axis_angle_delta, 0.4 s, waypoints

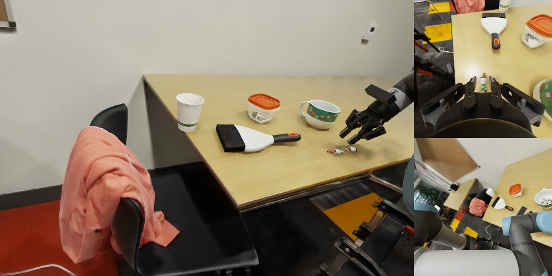R 399 -344 71, 28 53 -80, 89 -46 0, 33. Camera 191 536 421, 60 -61 -51, -63 -76 16

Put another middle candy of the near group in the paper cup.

position: 0.5 0.7 -4.8; rotation: 0.88 -0.47 0.08 8.4; gripper: 3.3
